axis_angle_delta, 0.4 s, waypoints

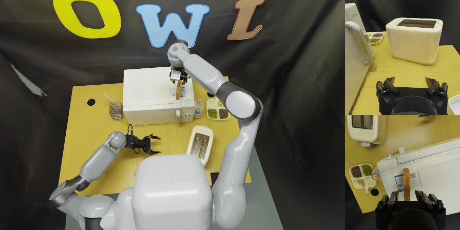R 644 -113 376, 18 -5 -98, 24 97 0, 45. L 378 20 105, 3 -81 -59, -100 1 -6, 82. Camera 1 -41 1356, 42 -2 -91, -7 -100 -1

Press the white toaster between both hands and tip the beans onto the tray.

right position: -0.6 -0.1 2.8; rotation: 0.29 0.03 -0.96 0.8; gripper: 3.4
left position: 1.6 -1.4 0.1; rotation: -0.57 -0.45 -0.69 3.3; gripper: 8.8
